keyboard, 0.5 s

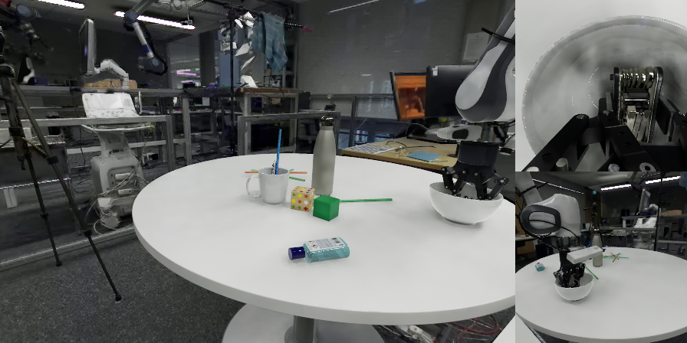R 536 263 651, -2 100 -2, 52 -1 -85, 43. Camera 305, 0 26 97, 100 -1 0

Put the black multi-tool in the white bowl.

> f4 x40
